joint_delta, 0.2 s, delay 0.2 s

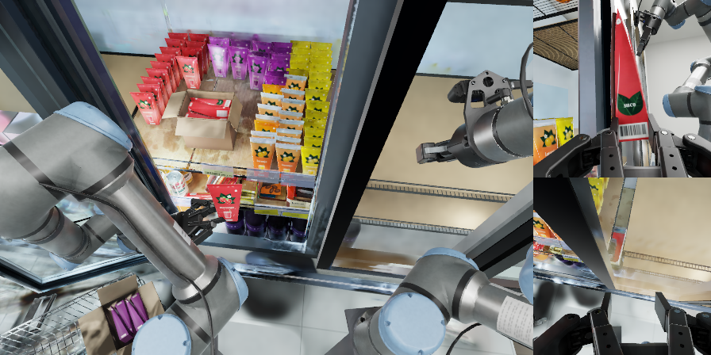R joints -50 -34 -114 -101 72 36, 261 -312 419, 47 -2 -88, -1 -100 2, 48. L joints -44 -128 -125 -137 49 -157, 324 143 144, 1 -93 38, -100 -3 -5, 31. Camera -102 40 928, 56 -3 -83, -8 -100 -2

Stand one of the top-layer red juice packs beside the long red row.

L516489492488481483469
